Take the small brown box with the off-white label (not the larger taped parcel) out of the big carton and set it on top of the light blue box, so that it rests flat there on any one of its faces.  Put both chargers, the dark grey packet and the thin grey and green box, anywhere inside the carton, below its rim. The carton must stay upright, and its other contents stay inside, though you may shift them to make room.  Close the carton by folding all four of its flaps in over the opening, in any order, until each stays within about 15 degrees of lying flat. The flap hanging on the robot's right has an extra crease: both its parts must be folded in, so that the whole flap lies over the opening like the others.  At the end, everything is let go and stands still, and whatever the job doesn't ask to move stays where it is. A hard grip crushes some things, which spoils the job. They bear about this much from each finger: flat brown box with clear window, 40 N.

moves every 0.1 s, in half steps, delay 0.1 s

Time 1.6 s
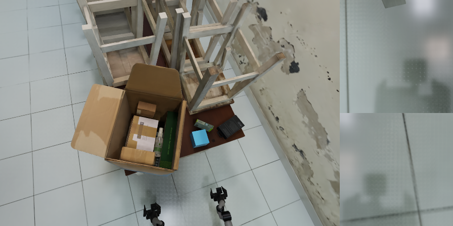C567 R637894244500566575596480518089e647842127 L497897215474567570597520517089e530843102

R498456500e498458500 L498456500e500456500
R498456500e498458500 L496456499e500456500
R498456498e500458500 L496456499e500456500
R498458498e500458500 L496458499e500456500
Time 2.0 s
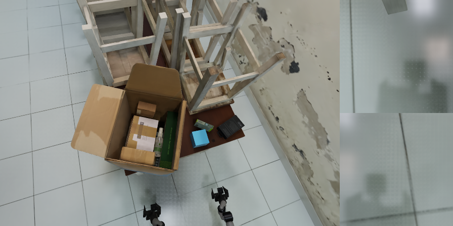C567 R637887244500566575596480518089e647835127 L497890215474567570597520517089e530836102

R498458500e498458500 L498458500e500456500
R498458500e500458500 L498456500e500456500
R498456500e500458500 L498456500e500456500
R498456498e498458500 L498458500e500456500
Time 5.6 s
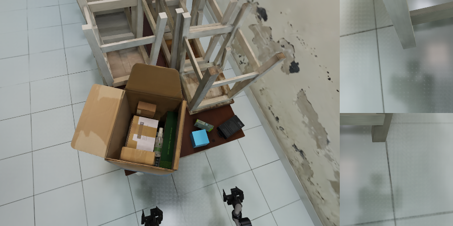C567 R637824244500566575596480518089e647772127 L497827215474567570597520517089e530773102

R498470500e500470500 L498468500e500468500
R500484500e500484500 L498484500e500482500
R498494498e498494500 L498494500e500492500
Re498496500 Le500496500
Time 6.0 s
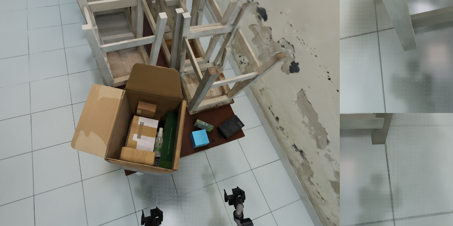C567 R637820244500566575596480518089e647767127 L497822215474567570597520517089e530768102

Re498496500 Le500496500
Re500496500 Le500496500
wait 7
R500486500e500484500 L500484500e500484500
R502472500e500470500 L500470500e500470500
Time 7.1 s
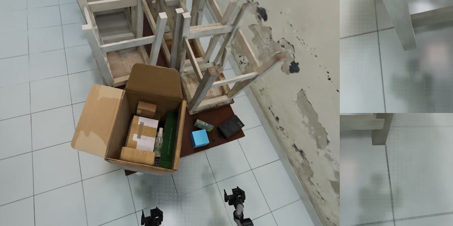C567 R637819244500566575596480518089e647767127 L497822215474567570597520517089e530768102

R502460500e500460500 L500460500e500460500
R502458500e500458500 L500458500e500458500
R502458500e500456500 L500456500e500458500
R502458500e500456500 L500456500e500458500
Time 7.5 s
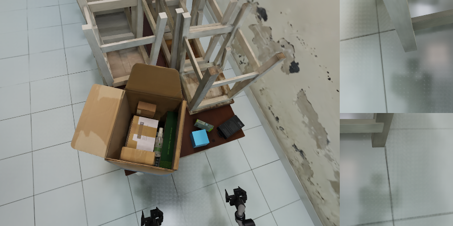C567 R637813244500566575596480518089e647761127 L497816215474567570597520517089e530762102

R502458500e500456500 L500456502e500456500
R502458500e500456500 L502456500e500456500
R502458500e500456500 L500456500e500458500
R500456502e500456500 L500458500e500458500
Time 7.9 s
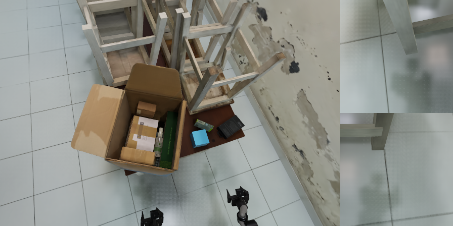C567 R637806244500566575596480518089e647754127 L497809215474567570597520517089e530755102

R500456502e500456500 L500458500e500458500
R502456500e500456500 L500456500e500456500
R500456500e500456500 L500456500e500456500
R500456502e500456500 L500456500e500458500
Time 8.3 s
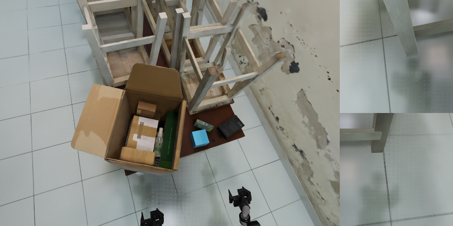C567 R637799244500566575596480518089e647747127 L497802215474567570597520517089e530748102

R502456502e500458500 L500458500e500458500
R500456500e500458500 L500458500e500458500
R500458500e500456500 L500458500e500456500
R502458500e500456500 L500456500e500456500
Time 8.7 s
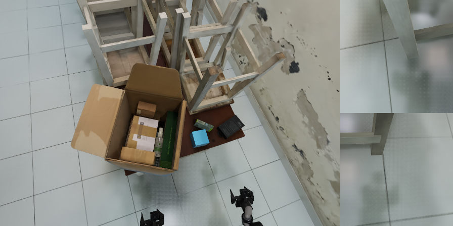C567 R637792244500566575596480518089e647740127 L497795215474567570597520517089e530741102

R500456502e500456500 L500456500e500456500
R500454502e500456500 L500458500e500458500
R500456502e500458500 L500458500e500458500
R500456500e500458500 L500458500e500458500
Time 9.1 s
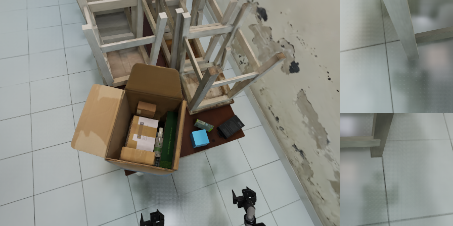C567 R637785244500566575596480518089e647733127 L497788215474567570597520517089e530734102

R500456500e500456500 L500458500e500456500
R502458500e500456500 L500456500e500456500
R502456500e500456500 L500456500e500456500
R500456500e500456500 L500458500e500458500
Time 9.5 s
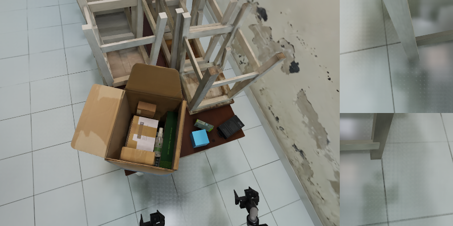C567 R637778244500566575596480518089e647726127 L497781215474567570597520517089e530727102

R502456500e500456500 L500458500e500458500
R502458500e500456502 L500458500e500458500
R502458500e500456500 L500456500e500458500
R502456500e500456500 L500456500e500456500
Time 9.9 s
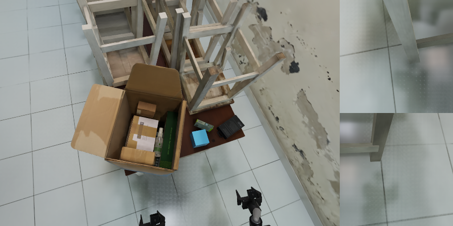C567 R637771244500566575596480518089e647719127 L497774215474567570597520517089e530720102

R500456502e500456500 L500458500e500456500
R500458500e500456500 L500458500e500458500
R500456502e500458500 L500456500e500458500
R500456500e500458500 L500456500e500458500
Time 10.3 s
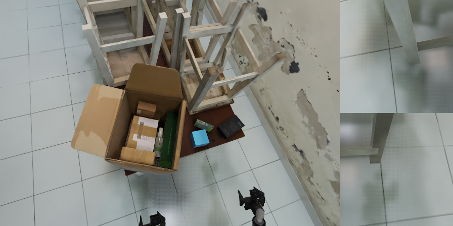C567 R637764244500566575596480518089e647712127 L497767215474567570597520517089e530713102

R502456500e500456500 L500458500e500456500
R502462500e500460500 L500462500e500460500
R502476500e500474500 L500474500e500474500
R502486502e500488500 L500488500e500488500
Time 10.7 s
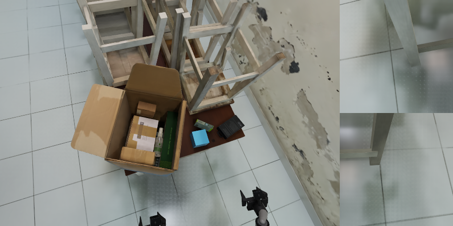C567 R637758244500566575596480518089e647706127 L497760215474567570597520517089e530707102

R500494502e500496500 L500496500e500496500
Re500498500 Le500498500
Re500498500 Le500498500
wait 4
R512492482499494506500 L507480487507510495500
R523488466498486510500 L513462474514520490500
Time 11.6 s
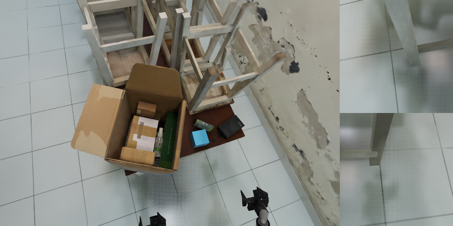C567 R636757244499566575596480519089e649705126 L498759215476567571597519516089e530706100

R542488443493480513500 L517448454519530485500
R553492427491476517500 L519444443524536482500
R552484418491474515500 L528438438526540481500
R551482416490474510500 L531440435524542480500
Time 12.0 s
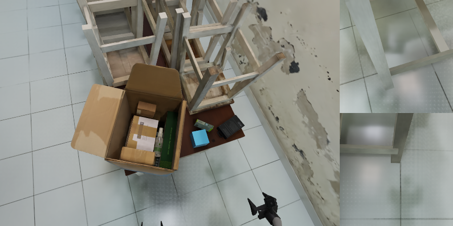C567 R644752234481567572594492533089e660704116 L501746208500555584600506497089e524706085

R543480413489476506500 L535440435524544482500
R543480413489478502500 L534440437523544484500
R539478412488480500500 L536440438524544482500
R539478412486482497500 L535440435524544482500
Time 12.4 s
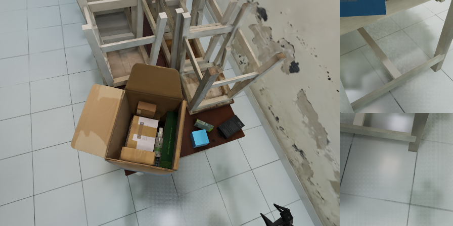C567 R653746218467569564588497547089e673700102 L508732195532536588594496467089e521703069

R537474413487486495500 L537438434523544484500
R537474413487488495500 L539436434523544484500
R537474415487492495500 L539428432524544482500
R538474418485494493500 L538424430524544482500
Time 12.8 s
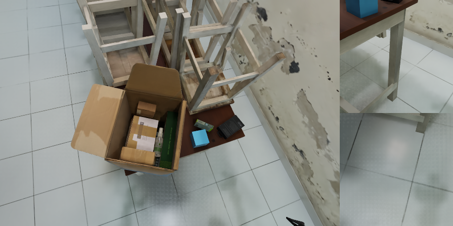C567 R663739203465575557584498554089e680694090 L515717182562514577578494438089e521701061

R530476426487496495500 L538426430524540482500
R529478434487496495500 L538428432521538484500
R520484447489496496500 L531444447517530487500
R514488460493498497500 L524454462514522490500
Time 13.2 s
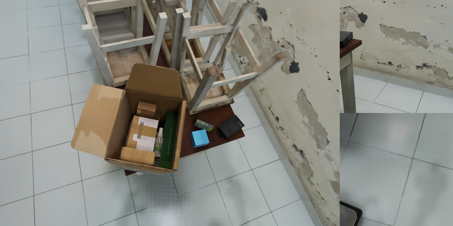C567 R671733190468580550583498556089e681690080 L522702169581494558558497418089e521700057

R500496478 L512476480507510495500
R498500489 L503492493
R495500495
R495500495
